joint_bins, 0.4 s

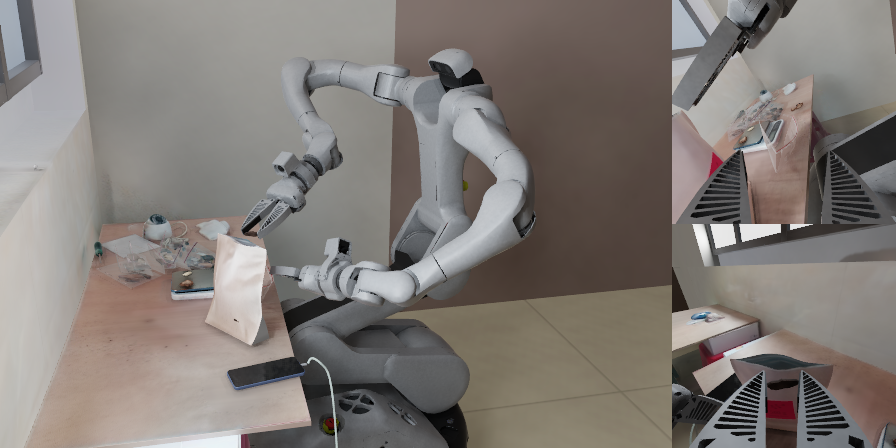R joints 19 -48 -133 -140 91 15 -52, 279 63 237, 76 51 -41, 55 -83 -2, 42. L joints 57 74 60 -90 -33 -43 -41, 196 106 118, 22 -92 -32, -89 -5 -46, 103. Base. Camera 664 1619 834, -34 -88 -34, -93 36 0

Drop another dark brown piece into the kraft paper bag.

125 149 150 153 134 128 138 82 128 128 128 128 128 128 128 221 128 128 128
